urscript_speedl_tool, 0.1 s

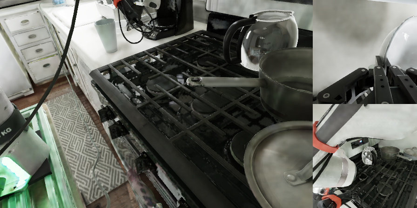R -166 295 990, -44 79 43, -55 -62 56, 6. Camera 360, -7 61 79, 99 12 0

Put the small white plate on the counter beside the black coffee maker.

speedl(in_tool([0.001, -0.021, 0.020, 0.03, 0.01, 0.03]), a=5)
rq_move(255)
